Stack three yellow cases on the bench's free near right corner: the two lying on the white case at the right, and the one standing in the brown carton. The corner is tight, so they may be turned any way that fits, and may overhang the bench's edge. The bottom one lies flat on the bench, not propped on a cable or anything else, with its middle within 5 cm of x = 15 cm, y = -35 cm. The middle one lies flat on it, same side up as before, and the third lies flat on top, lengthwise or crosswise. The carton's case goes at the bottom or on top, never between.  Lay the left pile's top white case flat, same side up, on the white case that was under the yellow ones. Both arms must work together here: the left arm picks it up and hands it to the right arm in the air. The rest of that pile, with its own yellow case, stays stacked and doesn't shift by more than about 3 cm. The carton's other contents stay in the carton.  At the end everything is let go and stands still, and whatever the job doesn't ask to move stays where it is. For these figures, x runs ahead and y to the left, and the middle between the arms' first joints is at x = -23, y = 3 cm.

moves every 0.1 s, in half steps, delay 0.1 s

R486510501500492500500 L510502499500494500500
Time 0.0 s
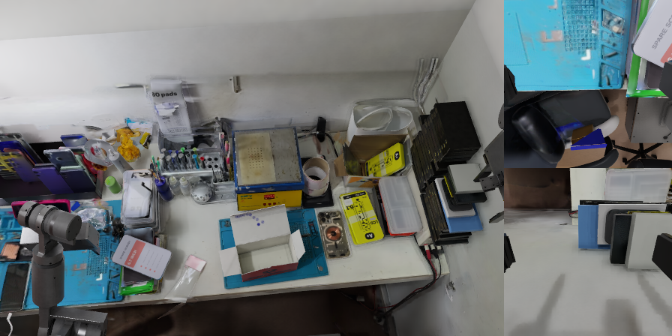C563 R633735346498600497490503599096e612607291 L374798332498600500600502509096e376782280

R474518500500484500500 L520504500500488500500
R446536500500468500500e449522512 L540508499502478500500
R424552500500456500500e430532517 L556510498502470500500
R416564499500450500500 L566512499502466500500
R412570499502446500500 L568514499502464500500
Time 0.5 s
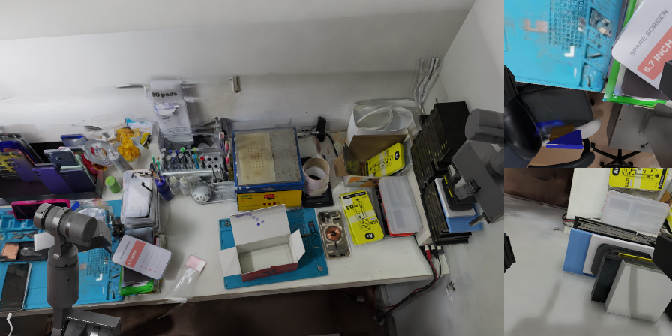C563 R619744347499600497463502593096e603612295 L384799332497600501596503529096e385784279

R428582498502442500500e453540534 L570514497502464500500
R442592496500440500500e458548547 L570514497502464500500
R458600495500440500500 L570514497502464498500
R468606494500438500500 L570514497502462498500
R472608494498440500500 L572514498500462500500
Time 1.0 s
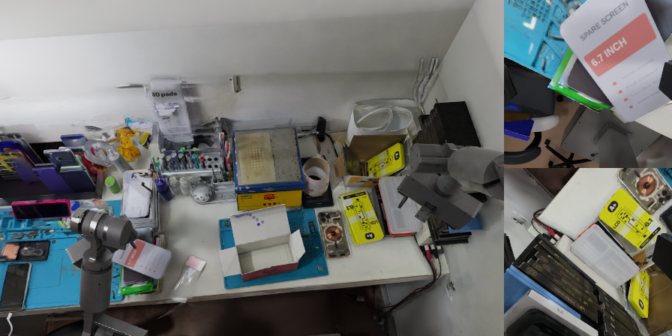C563 R603768347500600499419500558096e595624307 L402803331496600502579502561096e404785275

R473608492498440500500e471576564 L572514498500464500500
R473610492500438500500e465582557 L570514497502464500500
R474610494500438500500 L571514495502462500500
R475608492500442500500 L571514495502464500500
R477606492500446500500 L570514497502464500500
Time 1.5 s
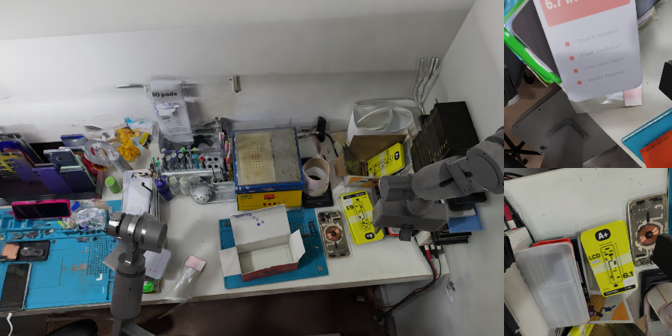C563 R595797346500600500400500503096e589644324 L420807331495600502552501586096e421784270

R483600493500460500500 L556518496502470498500
R489596493498474500500e478590530 L542520497500480498500
R496586496498486500500e478584522 L522518498500488500500e492504493
R502576498 L508514499e474510500
R502554498 L500508500
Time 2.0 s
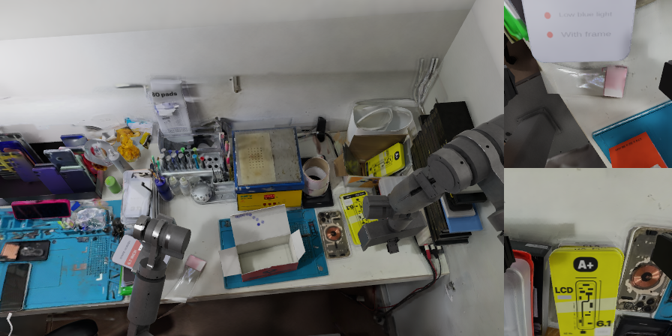C563 R592822346500600500403500476096e585665333 L431812330495600502533500594096e428783265

R500536498
R500516500
R502504498 Le488502505
Le488502505
hold
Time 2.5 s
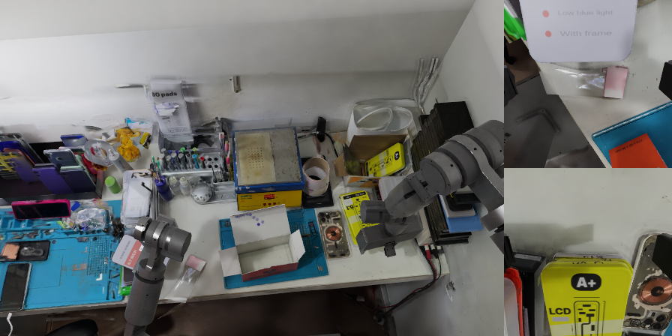C563 R592828345500600500403500476096e585673335 L432812330495600502533500594096e426784265

hold
hold
hold
hold
hold
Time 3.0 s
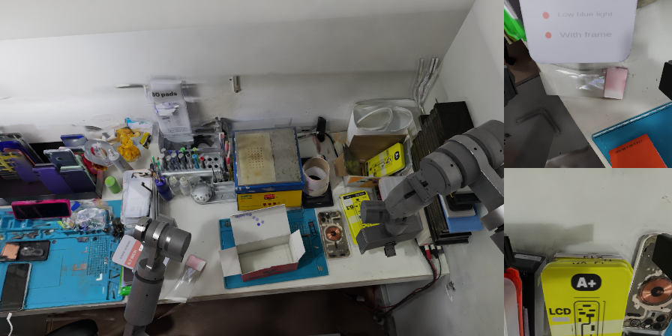C563 R592828345500600500403500476096e585673335 L431812330495600502533500594096e425784265

hold
R494500504 L500506498
R485498507498500500500 L500514498
R478498522492502497500 L502532496
R475500536488500497500 L503546492e471514480
R482502553486498497500 L495542492500498504500e465516483
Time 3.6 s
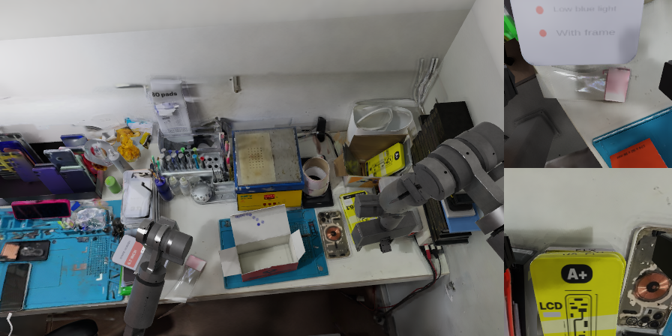C563 R588828348501600495403500476096e582675334 L432817330495600502533499594096e424785263

R489504565482500495500e484552497 L486536497501498508500
R495510566484502495500e488562501 L482522503503500510500
R497512562488500497500 L475510506503500514500
R500516546494500498500 L473504508505500516500
R502520532 L473500510507500519500e471504506
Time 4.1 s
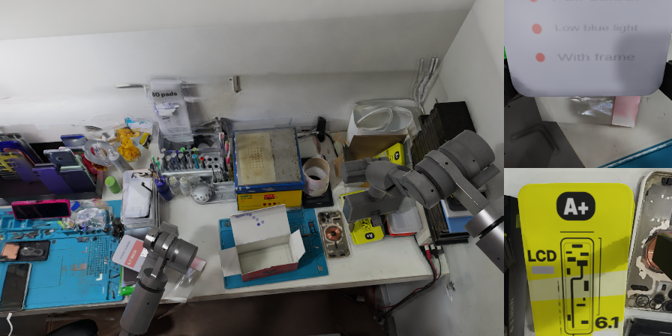C563 R586830364504598482403500476096e581687335 L427823330486599504532500595096e418787260

R501522518 L475500508507500519500e471504508
R501524512e492538495 L475498508507500519500
R502524506e490536493 L484498505503500512500
R502524504 L490500503502500506500
R500524502 L494500502
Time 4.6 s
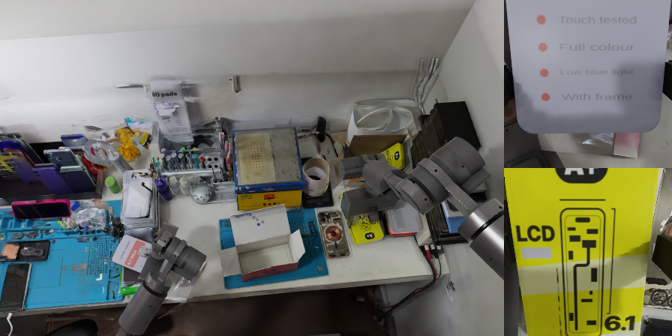C563 R586836368504598482403500476096e581696335 L422823332472596509532500595096e414788261

R500522502
R500516500
R500510500
R502506500500500500460 L500500500500500500460
R502502500500500500460 L500500500500500500460
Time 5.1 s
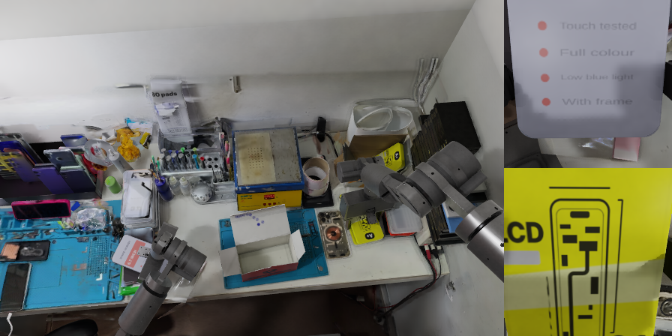C563 R586840369504598482403500476092e582700335 L421823332471595509532500595093e413788261

R500500500500500500460 L500500500500500500460
R500500502500500500460 L500500500500500500460
R500498500500500500460 L500500500500500500460
hold
Re494508496
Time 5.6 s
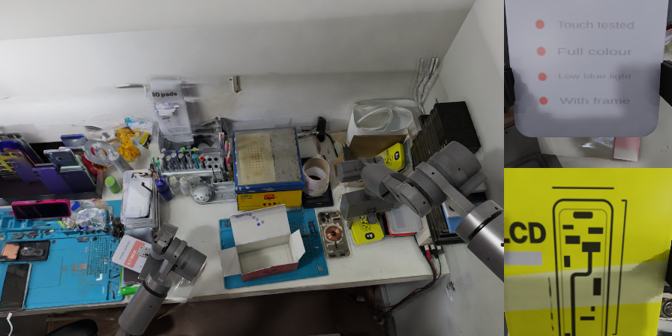C563 R586840369505598482403500476089e582700335 L421823332471595509532500595089e413788261

Re496508496
hold
hold
hold
hold
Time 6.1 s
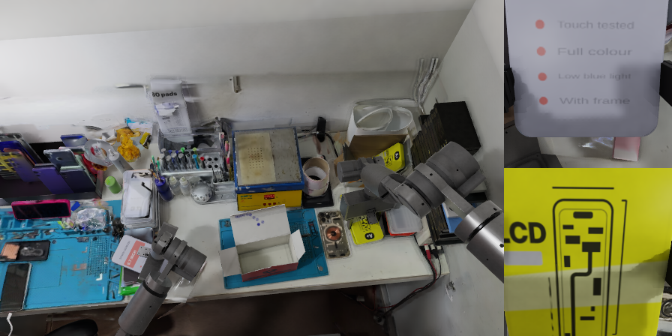C563 R586840369504598482403500476089e581700335 L421823332471595509532500595089e413788261

hold
hold
R498494498 L502490502
R498488494 L502478502
R500480480500502500490 L506458504500504500490
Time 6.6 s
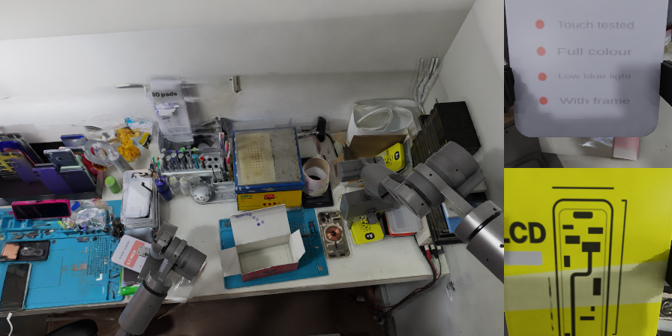C563 R586839368505598482403500476089e580699334 L421822332471595509531500595089e414787262

R499474466500504500490 L511442507
R499478440500508500490 L537438513500520500490
R500484418500512500490 L559440517498538500490
R501490406498512500490 L581446522498552502490
R502496402498514500490 L598450526498562502490
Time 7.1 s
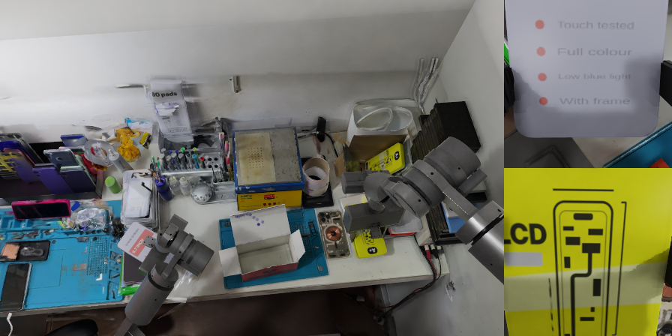C563 R586834353503598481401500483089e576689331 L431807335473595514551502586089e419783271

R505502404500510500490e502466498 L602454524496566500490
R507506410500506500490e510474507 L600456524496568500490e518468552
R510508419498502502490 L595468521496568502490e508470549
R519510431 L589480521498566502490
R532510452500496500490 L585492517498566500490
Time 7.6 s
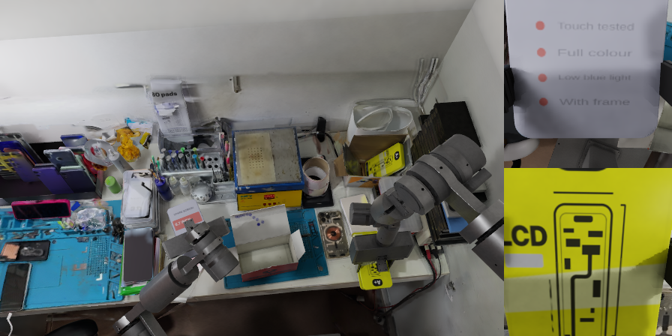C563 R589836330502598481401500489089e576682331 L458797341485596524592505538089e424776282

R542510471500494500490 L581500512496566502490
R545512485500496500490 L577502512496566502490
R546514496498496500490 L577500514496566502490
R538514501 L577502514496566502490e497470544
R532516502 L579502512496566502490e498466546
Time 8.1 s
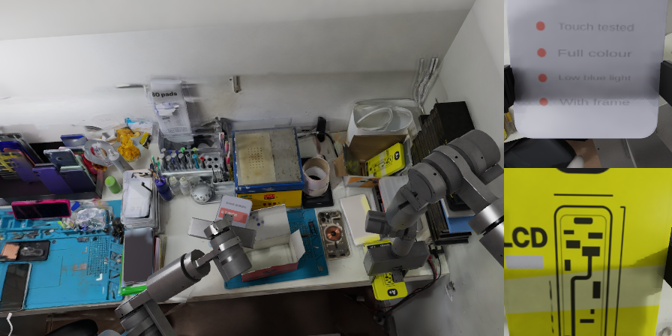C563 R600839324503598481401500484089e584684337 L481797344501597524597506475089e426770290

R522516502 L575502514496566502490
R512514499 L577502514496566500490
R506510498 L577500512496566500490
R502506500 L577500512498566502490
L579500512498566502490
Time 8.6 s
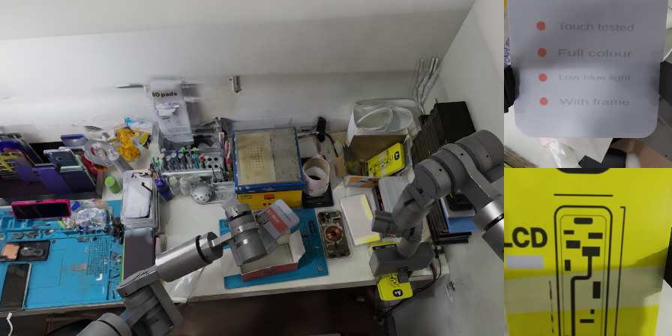C563 R604842325503598481401500484089e588688340 L502799347513598515562504421089e430759301

L579500512496566502490
L575500512496562502490e544426533
L571500512496560502490e550420526
L549498512498542500490
L532498506500526500490
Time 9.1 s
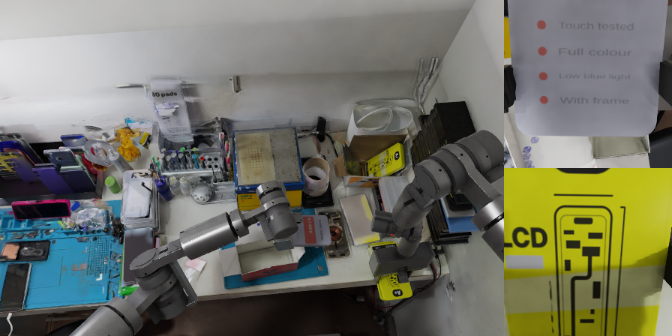C563 R604842325503598480401500484089e588688340 L522799350518598502508501400089e441742308

L516500503500514500490
L504498500
hold
hold
hold
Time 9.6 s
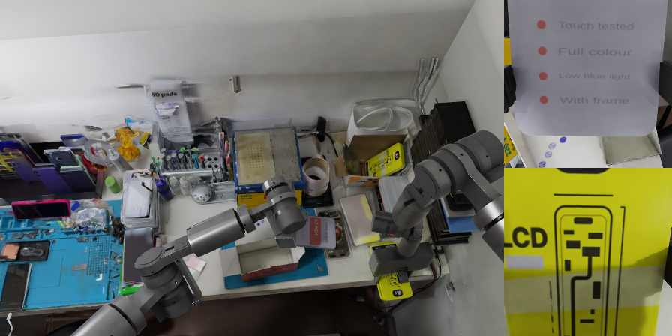C563 R604842325503598480401500484089e588688340 L525799350518598500499501400089e444738308

R500500500500500500514
R500500500500500500509
R500500500500500500506
hold
hold
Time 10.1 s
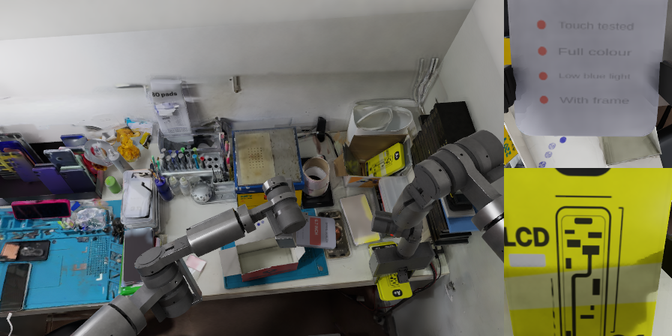C563 R604842325503598480401500484098e588688340 L525799350518598500499501400089e444738308

hold
R500492500
R500482500
R496460504502498500500
R491442507504494500500
R474426520508478503500
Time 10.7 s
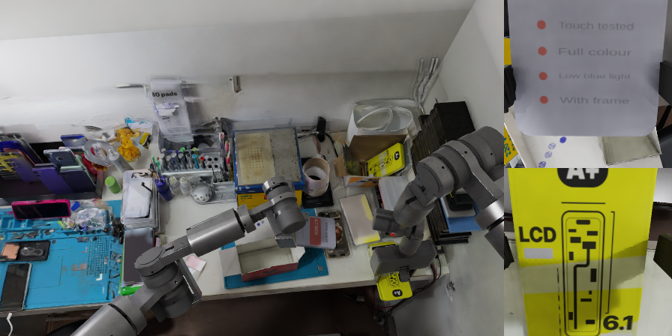C563 R603836325503598481401500483098e587681338 L525799350518598500499501400089e444738308

R458416529510464505500
R443410540513454507500
R436408545517446509500
R434412545515444509500
R434416543515444509500
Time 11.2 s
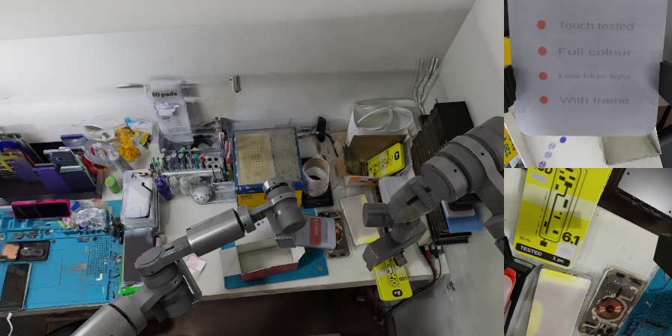C563 R590813334502600494416499446098e580659327 L525799350518598500499501400089e444738308

R435436539513442511500
R435454535509442511500
R437466531507440511500e509476491
R438474529505438512500
R442478530505444512500
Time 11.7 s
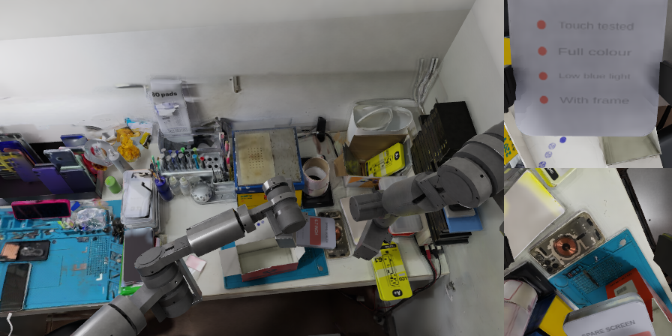C563 R573800343493600502459499409098e581646320 L525799350518598500499501400089e444738308

R446480526505448510500
R461486517504462506500e502498500
R475490512502476506500e492500493
R489496507502488502500
R498500504
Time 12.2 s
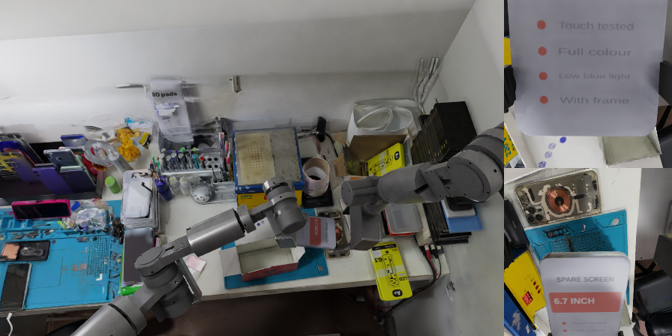C563 R563796348485599501495500400098e584645322 L525799350518598500499501400089e444738308

hold
hold
hold
R498506500
R494514500
R488526499500502502500
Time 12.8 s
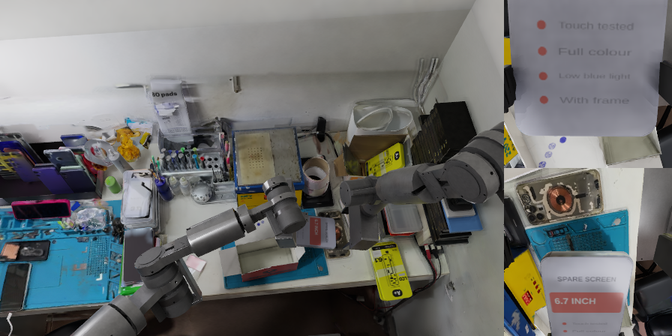C563 R562797349485599501495501400098e583646321 L525799350518598500499501400089e444738308

R482536499
R476534498e466536493
R472526498e461530485
R472512502
R470504502
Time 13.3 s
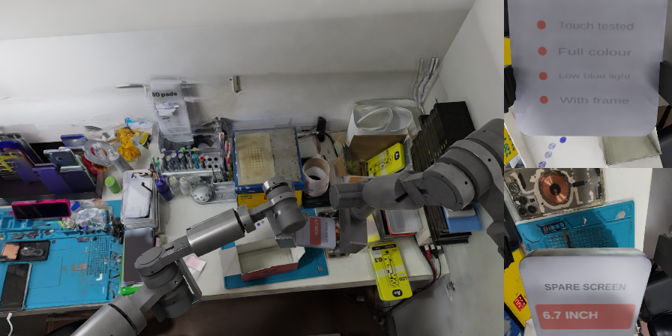C563 R556804349484599501494501400098e577653321 L525799350518598500499501400089e444738308

R472500502
R474498500
R480498500
R488498501
R496500502498500500460
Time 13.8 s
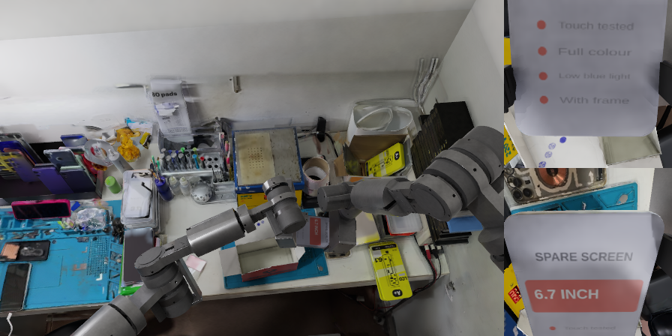C563 R550804349484599501494500400098e573655317 L525799350518598500499501400089e444738308

R498500500498500500460
R500500500500502500460
R500500500500502500460
R500500500500500500460
hold
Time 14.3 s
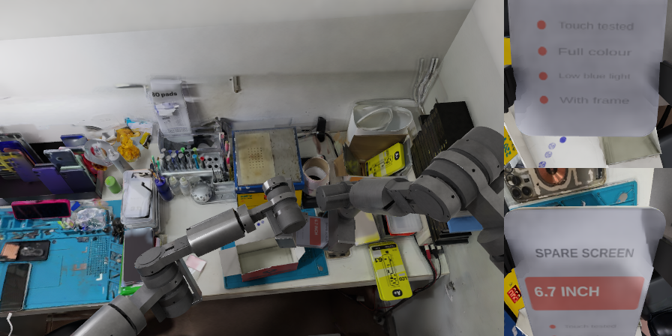C563 R549804349484599501495500400089e572655317 L525799350518598500499501400089e444738308

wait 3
L500500500500498500514
L500500500500498500507
L500500500500500500505
hold
hold
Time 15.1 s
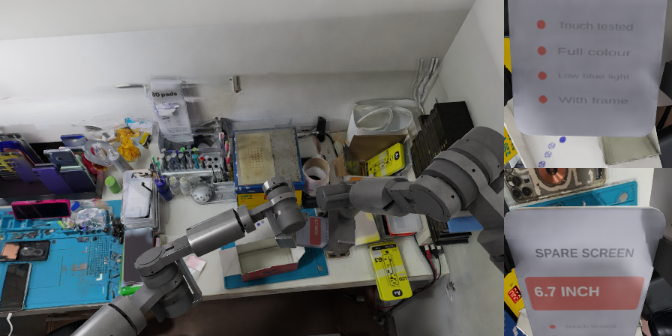C563 R549804349484599501494500400089e573655317 L525799350518598500499501400097e444739308

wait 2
R508500501 L492496501
R514502499 L484492501
R528504500500508500490 L464486501
R542506501498516498490 L448482502
R550510506496534496490 L434476501e432516529
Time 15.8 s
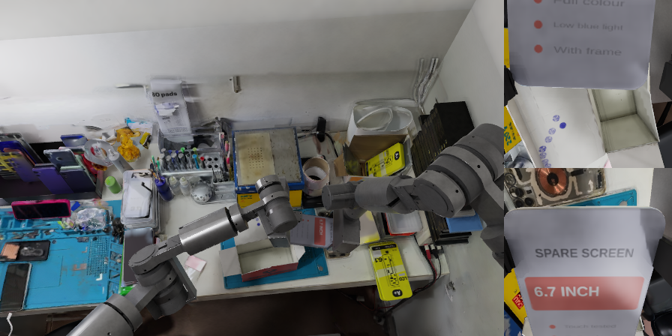C563 R554805349485599501490500400089e574655319 L519797350518598500499501400097e438741310

R551514510496550494490 L424470496e426518528
R551516510496556494490 L414468495
R551516510496562494490 L412466491
R551516512495564492490 L418468492
R551516512495562492490e499516508 L424470492
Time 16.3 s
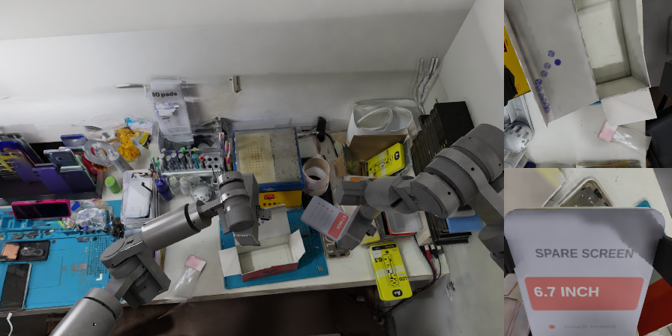C563 R568808351491600503443498418089e573658319 L498788348518598500499501400097e420747315

R551520512496560494490e507518517 L446478494
R547526510496560494490 L466488497
R543542513496556494490 L484494499
R537556513498548498490e513550535
R531566512500540500490e525554544
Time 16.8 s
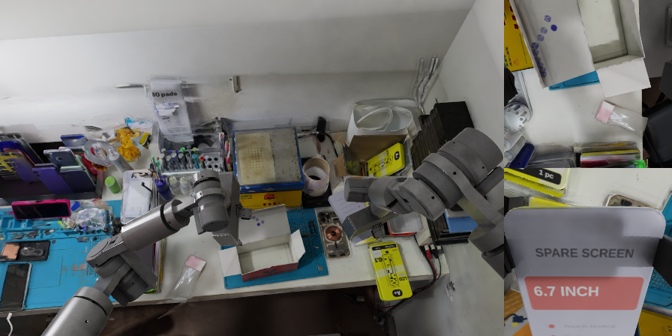C563 R580816355499600503408500461089e572666322 L488784347518598500499501400097e412749316

R525572510498534500490
R519564512498520500490
R515554515500508500490
R511546515
R509540513
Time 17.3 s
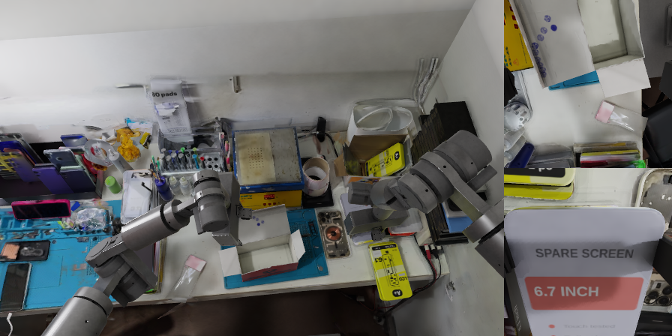C563 R585831358499600502402500481089e576680330 L488784347518598500499501400097e412749316

R505530508
R504522504
R502514502e513510511
R502508500e513504511
hold
